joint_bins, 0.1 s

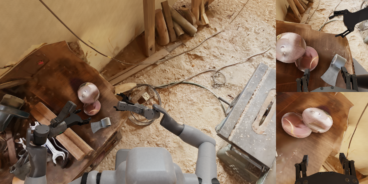R joints 43 19 -63 -99 14 34 17, 434 184 116, 40 81 -43, 88 -21 42, 71. L joints 56 58 -72 -125 -52 56 -55, 320 345 195, 55 -49 -67, -58 -81 12, 72. Camera 69 53 1215, 36 1 -93, 4 -100 1

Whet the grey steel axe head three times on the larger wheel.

127 128 128 128 127 126 128 254 135 133 129 130 139 110 116 255
